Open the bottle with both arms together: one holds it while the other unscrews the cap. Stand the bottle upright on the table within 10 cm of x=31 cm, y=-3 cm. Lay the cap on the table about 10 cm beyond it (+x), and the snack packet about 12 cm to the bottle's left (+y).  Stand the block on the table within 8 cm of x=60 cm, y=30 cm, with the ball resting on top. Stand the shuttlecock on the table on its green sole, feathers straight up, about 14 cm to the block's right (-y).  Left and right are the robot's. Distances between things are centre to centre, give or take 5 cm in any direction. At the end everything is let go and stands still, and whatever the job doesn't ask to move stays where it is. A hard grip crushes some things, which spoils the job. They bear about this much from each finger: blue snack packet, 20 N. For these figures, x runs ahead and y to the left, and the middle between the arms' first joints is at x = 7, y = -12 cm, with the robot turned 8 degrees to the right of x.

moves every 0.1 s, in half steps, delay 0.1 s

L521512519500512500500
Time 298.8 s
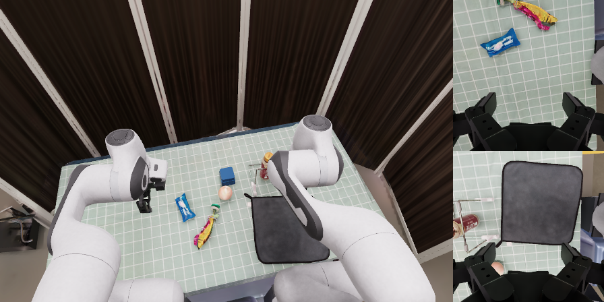C555 R551718363499600499511499401085e562633246 L429720353500600496504496400085e436632238

L541526537500524500500
L541528537500524500500
L552538546498530498500
L558544553496534497500
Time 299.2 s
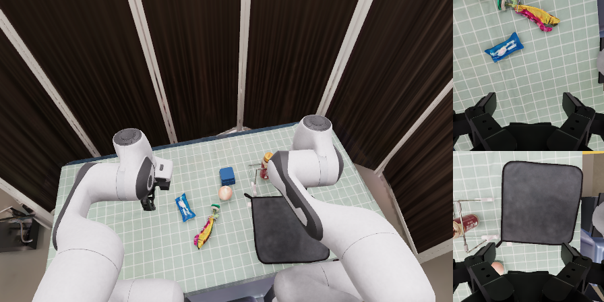C555 R551718363499600499511499401085e562633246 L432721356498600498497498400085e436632239

L562546558496536497500
L569548563495538497500
L572550566495538497500
L569548563495538495500
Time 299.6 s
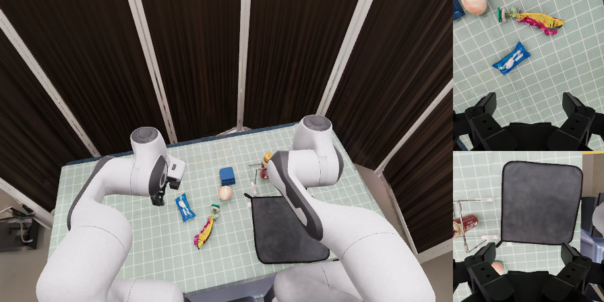C555 R551718363499600499511499401085e562633246 L441727363497600499478499403085e434628250

L570550566495538495500
L572550566495538495500
L569548563495536495500
L572548564495538497500
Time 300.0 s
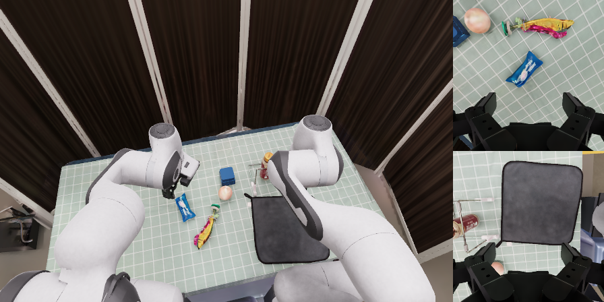C555 R551718363499600499511499401085e562633246 L450733372498600500459499409085e434625262

L572550566495540497500
L571548564496538497500
L570550566496538497500
L570552568496538497500
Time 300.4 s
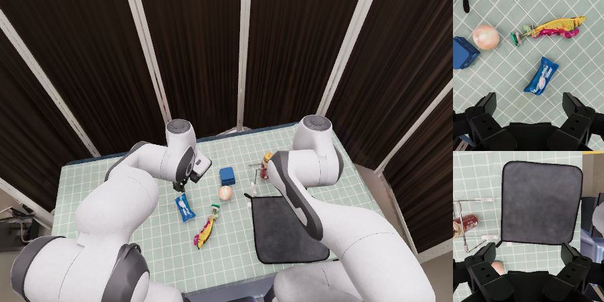C555 R551718363499600499511499401085e562633246 L459738379498600500444499417085e436624274

L566550565496538497500
L566552567496538497500
L568554567498540500500
L564552564498538500500
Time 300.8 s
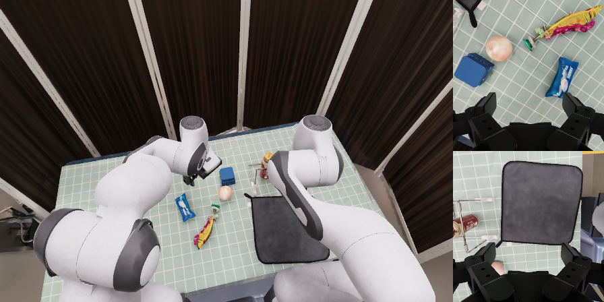C555 R551718363499600499511499401085e562633246 L469743387499600500430499429085e439626286

L566554567498540500500
L565554569498540500500
L561552568500540502500
L562552566500538502500
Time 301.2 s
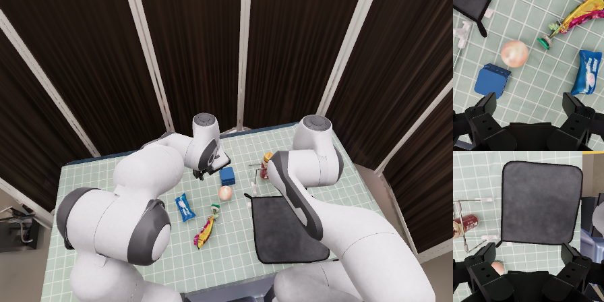C555 R551718363499600499511499401085e562633246 L479750396500600500416500445085e443629299

L559548561500536502500
L552544556500532502500
L543540550500528500500
L533532539500522500500
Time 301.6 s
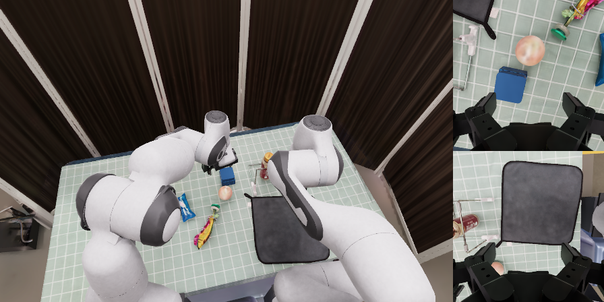C555 R551718363499600499511499401085e562633246 L488755404500600500408500460085e446634309

L526528534500518502500
L521524529500516502500
L519522524500514502500
L518522522500512502500
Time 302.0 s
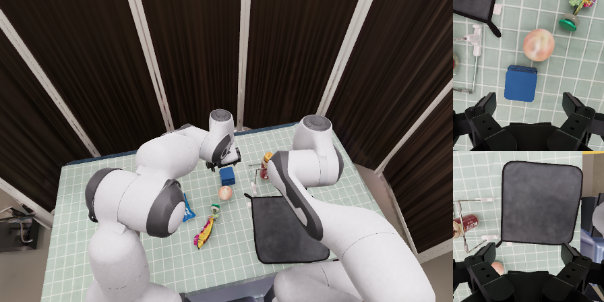C555 R551718363499600499511499401085e562633246 L491757408501600500406501467085e447636314

L516522520500512502500
L516522520500512502500
L516522520500512502500
L513520517500510502500
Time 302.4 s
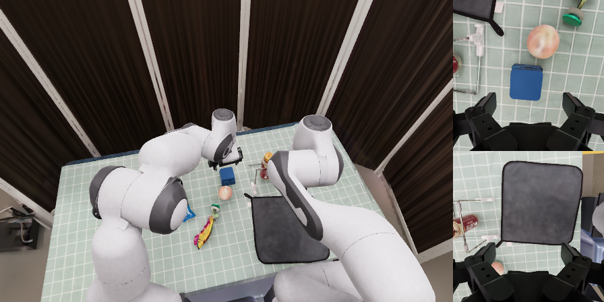C555 R551718363499600499511499401085e562633246 L493759410501600500404501471085e448638316

L509516514500508502500
L506514509500506502500
L504512509
L503512507
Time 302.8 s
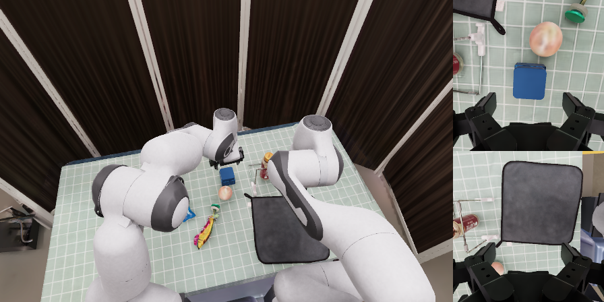C555 R551718363499600499511499401085e562633246 L495759411501600500404501473085e448639317

L503512507
L503512505
L503510505
L502506502
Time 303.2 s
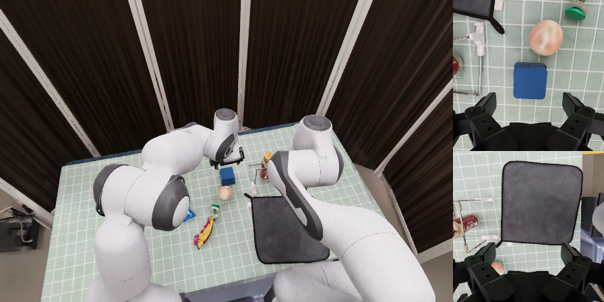C555 R551718363499600499511499401085e562633246 L495760411501600500403501475085e449639318

hold
hold
L498496500
L498496498
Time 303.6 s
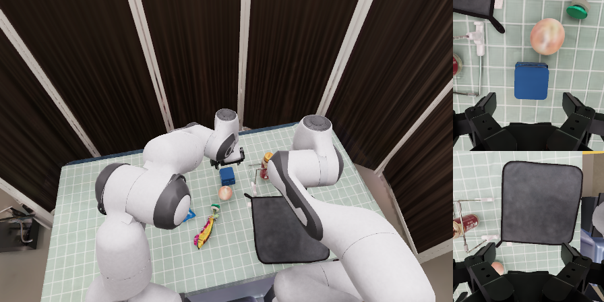C555 R551718363499600499511499401085e562633246 L495761412500600500403500475085e449640319

L496496497
L496498497
L496498497
L496498497
L496498497
L495528495500504500500
L495558495500508500500
L495562495500508500500
L496582497
L498594500
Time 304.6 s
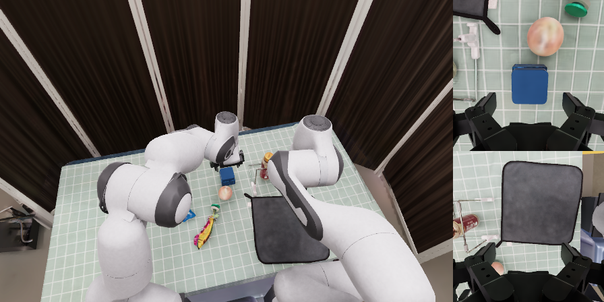C555 R551718363499600499511499401085e562633246 L495765411500600499402500478085e449641320

L500592502
L500584502
L502572502
L504550503
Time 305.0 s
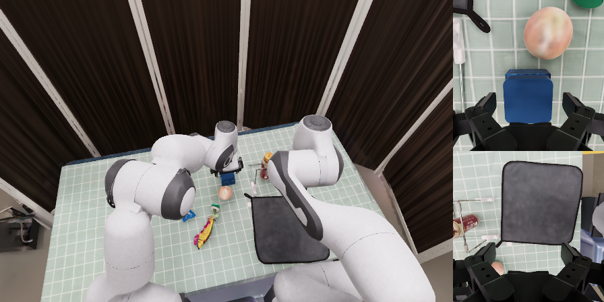C555 R551718363499600499511499401085e562633246 L494777411500600499402499479085e451646326

L505534505
L505518505
L505510507
L505506507
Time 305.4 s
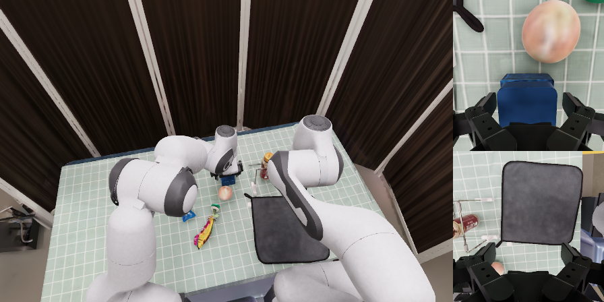C555 R551718363499600499511499401085e562633246 L494783410500600498402500480085e451649329

L505506507
L503506507
L503506507
L503506505502498500460
L502506502502498500460
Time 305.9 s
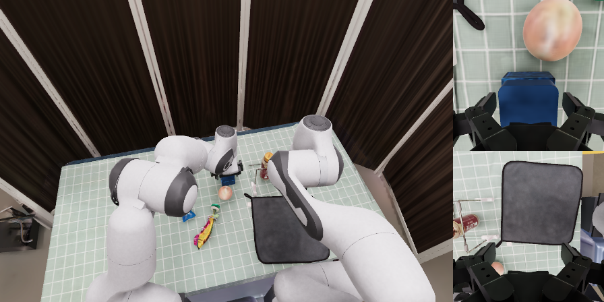C555 R551718363499600499511499401085e562633246 L494783411500600499402500480085e452649329

L502506500500498500460
L502504500500498500460
L500504500500498500460
L500502500500498500460
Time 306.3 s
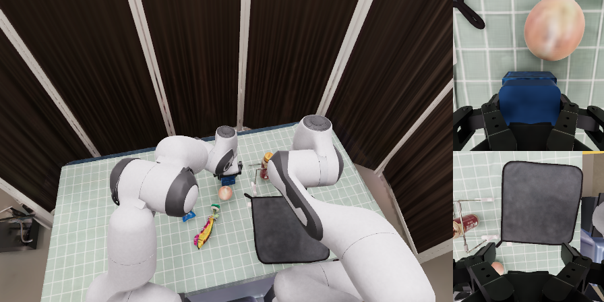C555 R551718363499600499511499401085e562633246 L494784411500600500402500480060e452649329

L500502500500500500460
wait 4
L500482500
L500462500
L500438500
L500414500
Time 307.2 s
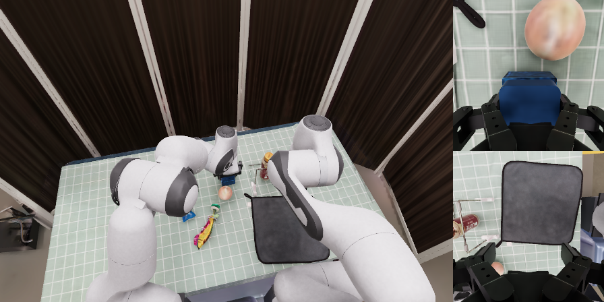C555 R551718363499600499511499401085e562633246 L495783411500600500402500479060e452649329

L499420494
L498434489
L497456485
L495472483
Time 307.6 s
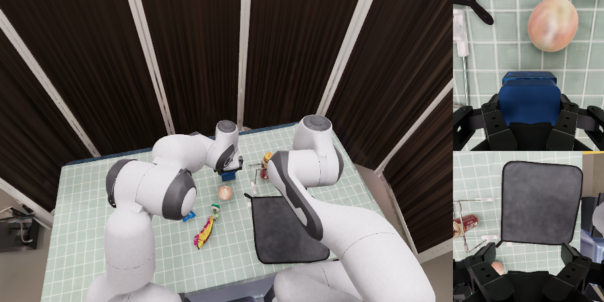C555 R551718363499600499511499401085e562633246 L495776413500600502402500479060e451646326

L496478481
L496478481
L497478483
L499480487
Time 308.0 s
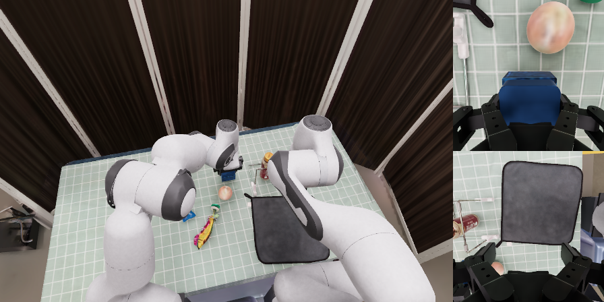C555 R551718363499600499511499401085e562633246 L495775412499600501402499480060e451646325

L498486491
L497496493
L497502495
L498506498
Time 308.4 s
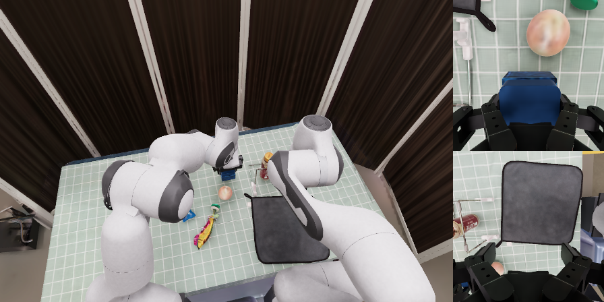C555 R551718363499600499511499401085e562633246 L495772411500600500402500479060e450644324

L500504500
L504502503
L503502505
L503502505
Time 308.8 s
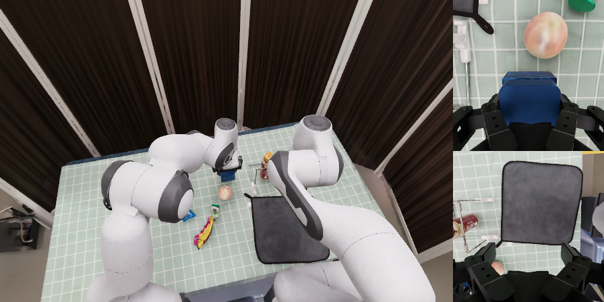C555 R551718363499600499511499401085e563633246 L494773410500600499402500479060e450644324

L503502505
L503502505
L503502505
L503502505
R481508504498490502490 L474492499502498500490
R460518506495480503490 L446484493500496500490
R451522508495476503491 L433482488
R438530512493470505500 L416474482500494500490
R431536516491468504500 L409470475
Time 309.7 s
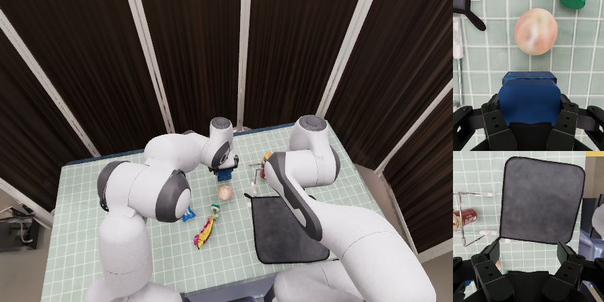C555 R547719363499600498518498402075e564633247 L489772411500600499402500478060e448642323

R425540517491466506500 L404466472502494500490
R437534518491472504500 L424472474
R437534520491472504500 L424472472
R434532521491468504500 L420474471502496500490
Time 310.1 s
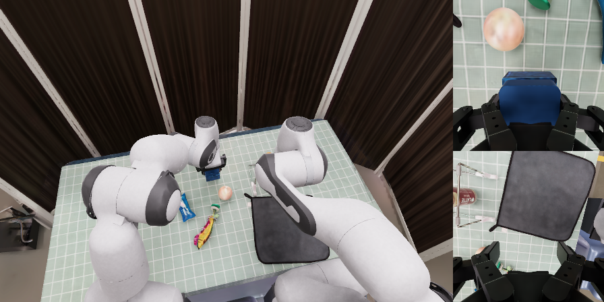C555 R539723364498600496532496405075e565631253 L476768409501600499403500476060e443638318

R426534521491466506500 L412476471502494500490
R437530520491472504500 L425480476
R435530519491472504500 L421480475
R432532521489470504500 L420482473502496502490
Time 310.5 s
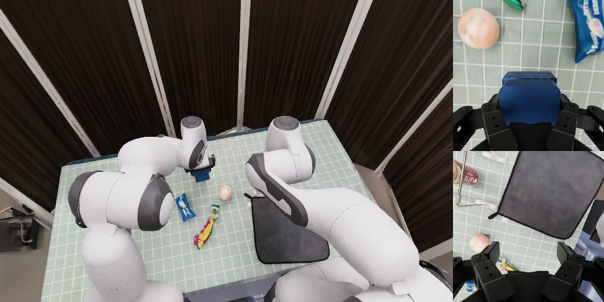C555 R531726365497600493545494411075e565628260 L464765406501600499404501473060e440635313

R424534521489466506500 L410482471502494502490
R435530519491472504500 L425484476
R433534519491470504500 L423484476
R431536518491468506500 L421486475502494500490
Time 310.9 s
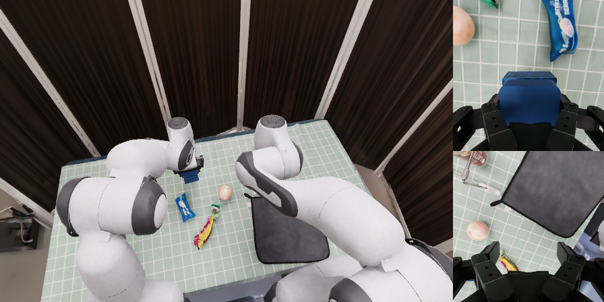C555 R523730366497599489557492418075e564626267 L453763404500600499404500471060e437633309

R425536519491466506500 L412488473502494500490
R435532517491472504500 L427490477
R433534519491472504500 L423492476500496500490
R429536518491470506500 L421492475500494500490
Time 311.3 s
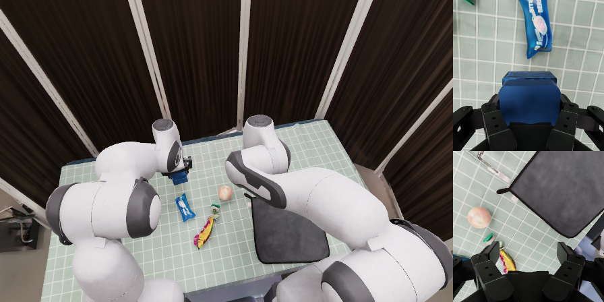C555 R515733368498599486568491428075e561625275 L441762402500600500405500469060e434631306

R423538519491466506500 L412494473
R435532517491474504500 L427494477
R433534517491472504500 L425494476502496500490
R429536518491470506500 L423494476502494500490
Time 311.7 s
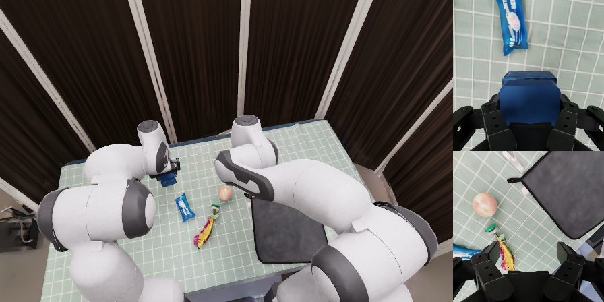C555 R508737369499599483578490438075e558624283 L429762399500600499406500467060e432631304

R423538519490466508500 L415496474502494500490
R433534517491474506500 L429496477
R431536516491472506500 L427498477502496500490
R429538516491470506500 L425502476502496500490
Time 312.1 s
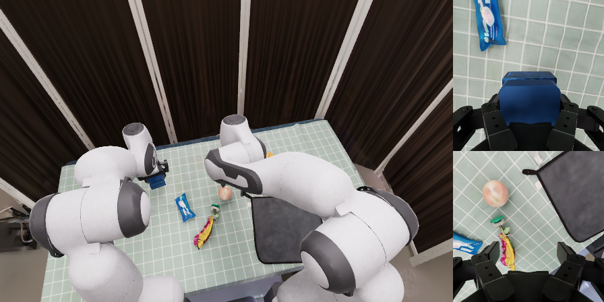C555 R500740370500598480586490450075e553625290 L417762397500600499407500464060e430630303

R421540516489466506500 L415504476502494500490
R432534514491474506500 L431502479
R430536514491472506500 L427506479
R430536514489470506500 L424510480500496500490
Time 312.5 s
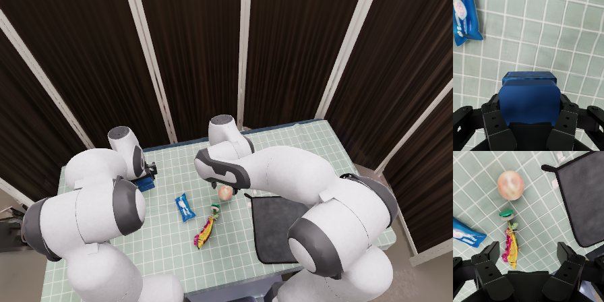C555 R492744372501597477592490463075e549626298 L405763394500600500407500462060e427630303

R423538515489466506500 L417516479500494500490
R434532511489474504500 L430516483
R434534511489472504500 L428524485
R434534511487470503500 L425530486500496500490
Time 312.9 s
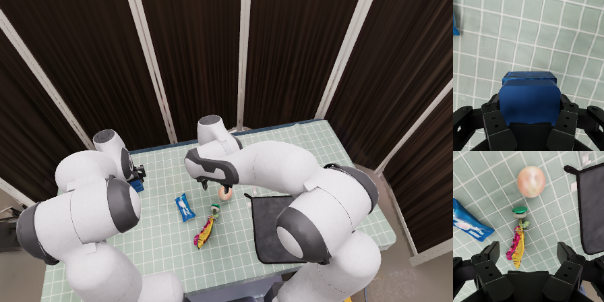C555 R483747374502597475597491476075e544629305 L394763391500600500408501460060e425630302

R430536512487466503500 L415534488500494500490
R441532510489472502500 L428530491
R438534512489470502500 L424532494498494502490
R438536514489468502500 L421534498
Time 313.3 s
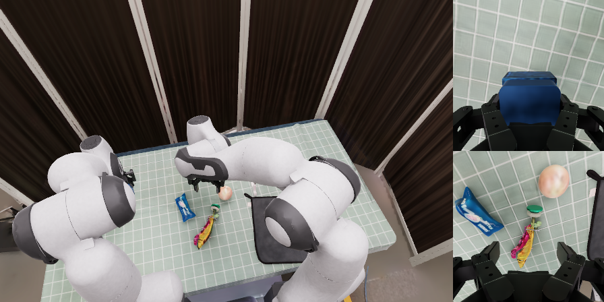C555 R476750374504596473599493488075e539632310 L384766388501600501409501458060e422631304

R434538515489464502500 L412538500498496502490
R446532515492470500500 L426536503
R435538517492466500500 L434552503498496500490
R427542517492460500500 L444568505
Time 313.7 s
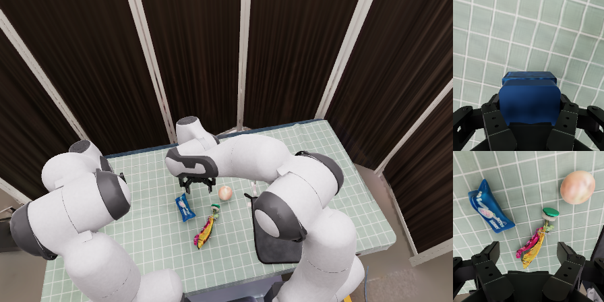C555 R467754376505595470600495504075e534636317 L372770385500600500410501456060e418634307

R431540516492462500500 L456566507
R429542518492462500500 L467558510
R435540519492464500500 L477546512
R441536518492468500500 L485532513
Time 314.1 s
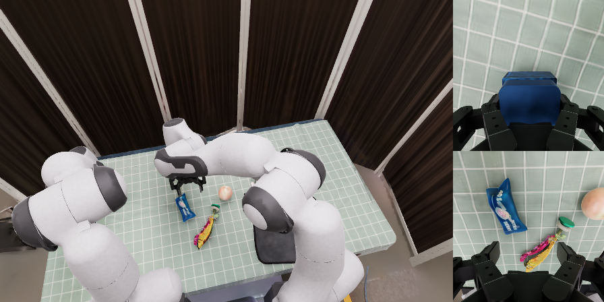C555 R457758377509594468598497520075e528642323 L367778384501600500411501455060e414637312

R449532518492472500500 L489524514
R460526514494478499500 L489518512
R469522514494480499500 L489516512
R473520511496482499500 L491516512
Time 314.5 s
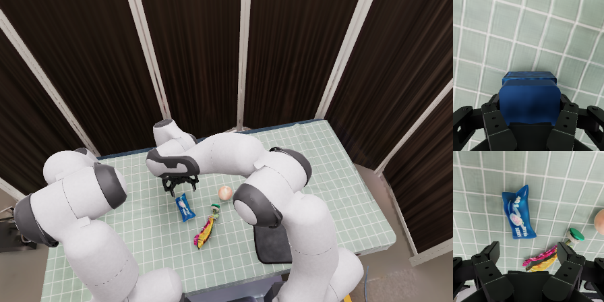C555 R451762378512594467595499531075e523648328 L367781384501600500411501455060e413639315

R476518509496482499500 L491516512
R476518507496484499500 L492516511
R476518507496484499500 L492516511
R476518507496484499500 L492516511
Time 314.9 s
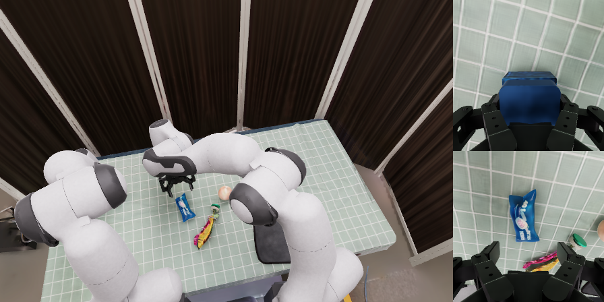C555 R448763379513593467593500536075e521651330 L367782384501600500411500455060e413639315

R480518508496486497500 L491514512
R484516507496490497500 L491512512
R489514506498492498500 L491512512
R493512505498492498500 L491510512
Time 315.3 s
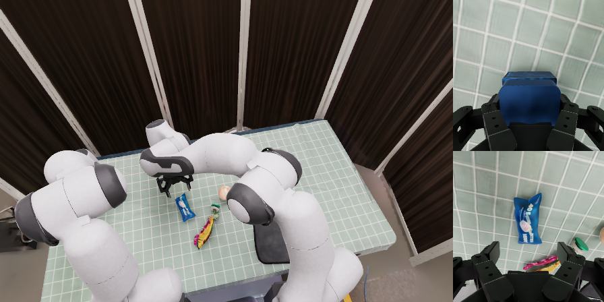C555 R446764379514593466592501540075e519653331 L366782384501600500411500455060e413640316

R495510503498492498500 L492510511
R495510503498494498500 L494510511
R495510503498494498500 L496508507
R495510503 L499506504
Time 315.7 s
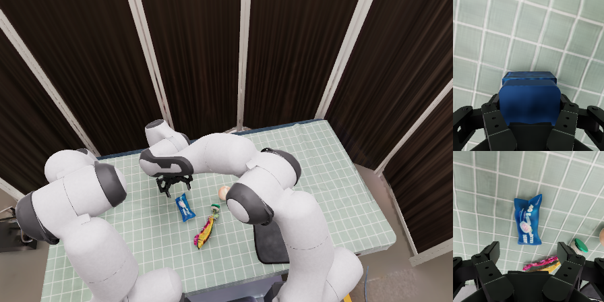C555 R445764380515593467591500541075e519654331 L366783385501600500411500455060e412640316

R496508501 L500504500
R498504502 L500504498
L500504498
L500504498
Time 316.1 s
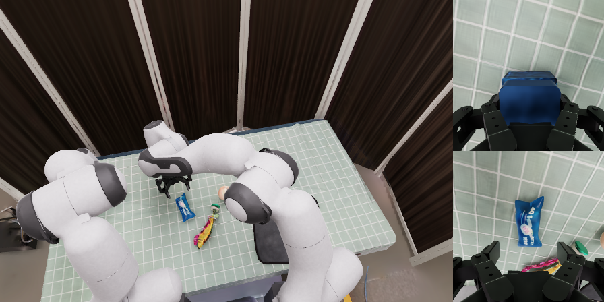C555 R445766380516593466590500543075e518655332 L365783386500600500411500455060e412640317

R502496500 L500504498
R502496498 L500504498
L500504498
R502498498 L500504498
L500504498
L500504498
L500504498
L500504498500498500525
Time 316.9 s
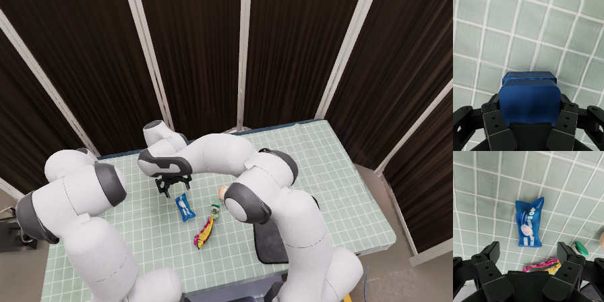C555 R444765380516593466590500543075e518656333 L365783386500600500411500455060e412641317

L500504498500498500525
L500504498500500500525
L500502500500500500519
L499494504502500502506
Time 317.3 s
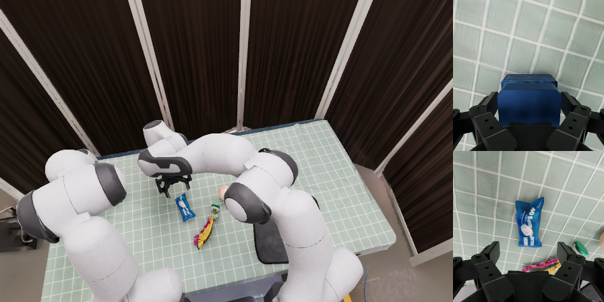C555 R444765380516593466590500543075e518656333 L366785385501600499411500455082e412641317

L499486506
L499484504
L502486500
L503488496
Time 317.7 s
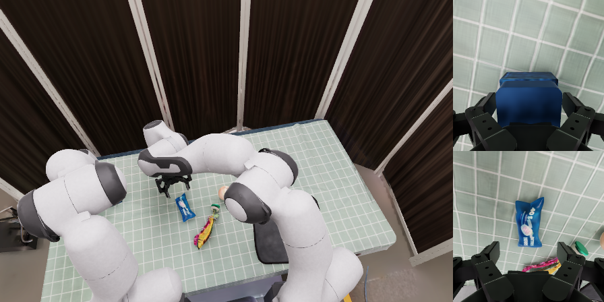C555 R444765380516593466590500543075e518656333 L365785386500600500411500455085e411642318

L505490495
L505492495
L506494493
R503526495 L506466491
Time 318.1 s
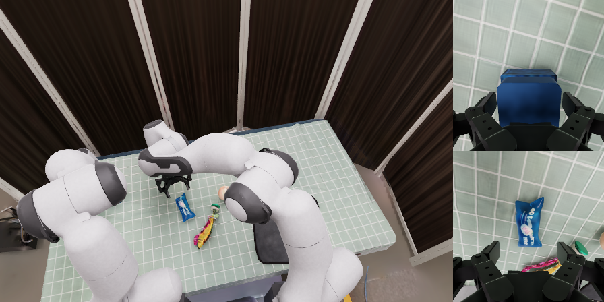C555 R445765380516593466590500543075e518656333 L365784387500600501411500455085e412641317

R504552493 L506440489
R501560494 L506432489
R500574492 L504414489
R498582491 L503408486
